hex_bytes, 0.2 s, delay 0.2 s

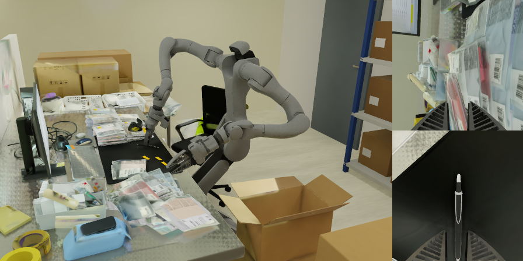R -304 808 2003, -32 94 11, -31 1 -95, 25. L -115 706 1431, -85 44 -31, 39 90 21, 24. Base. Camera 841, 0 34 94, 100 0 0

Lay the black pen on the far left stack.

816801833800800800C8E800800800800800800C97800800800
